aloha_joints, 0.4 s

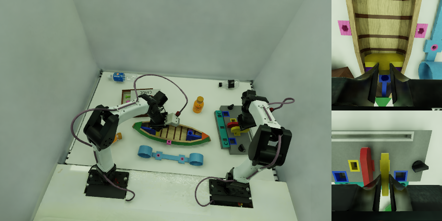R joints -8 94 72 -62 24 76, 297 -384 109, 3 -41 -91, -100 -9 1, 14. L joints -36 102 74 -50 20 56, 273 73 78, -4 -41 -91, -100 7 1, 22. Camera -195 21 944, 56 2 -83, 7 -100 2
[-0.621, 1.777, 1.292, -0.867, 0.350, 0.984, 0.25, -0.143, 1.635, 1.254, -1.091, 0.417, 1.319, 0.16]

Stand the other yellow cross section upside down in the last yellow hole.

[-0.621, 1.777, 1.292, -0.867, 0.350, 0.984, 0.00, -0.142, 1.640, 1.247, -1.080, 0.417, 1.327, 0.00]
